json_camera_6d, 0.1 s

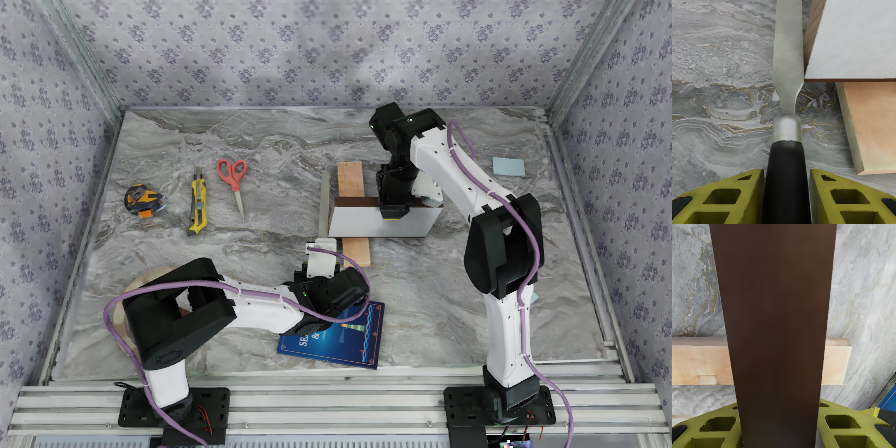R 106 -35 989, -13 50 86, 7 87 -49, 22. L -30 89 1014, 1 -41 91, 100 2 0, 20. Camera 971, 0 -49 -87
{"right": {"position": [0.106, -0.035, 0.989], "rotation": [0.990, 0.006, 0.144, 0.067, 0.867, -0.494], "gripper": 0.022}, "left": {"position": [-0.030, 0.089, 1.014], "rotation": [0.019, -0.911, -0.411, 1.000, 0.021, -0.001], "gripper": 0.020}}

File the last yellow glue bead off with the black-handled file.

{"right": {"position": [0.103, -0.035, 0.999], "rotation": [0.991, 0.019, 0.136, 0.051, 0.867, -0.495], "gripper": 0.000}, "left": {"position": [-0.016, 0.119, 1.006], "rotation": [0.048, -0.927, -0.373, 0.998, 0.061, -0.022], "gripper": 0.000}}
